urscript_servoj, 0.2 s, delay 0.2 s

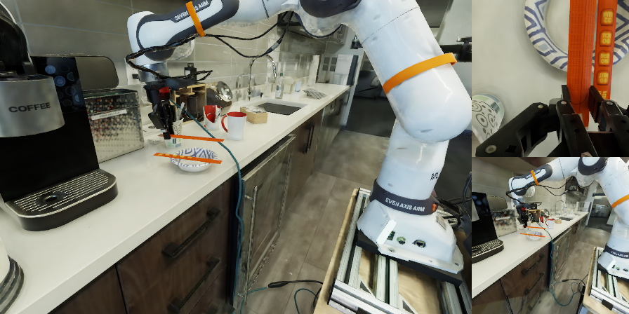R joints -1 37 19 -79 -14 105 -3, 662 144 98, -16 -7 -98, -37 93 0, 24. Camera 86 637 351, 48 -77 -41, -84 -55 5
servoj([-0.0228, 0.6379, 0.3354, -1.3761, -0.2402, 1.8292, -0.0460])
rq_move(185)

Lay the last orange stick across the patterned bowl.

servoj([-0.0377, 0.6449, 0.3438, -1.3632, -0.2431, 1.8270, -0.0579])
rq_move(255)
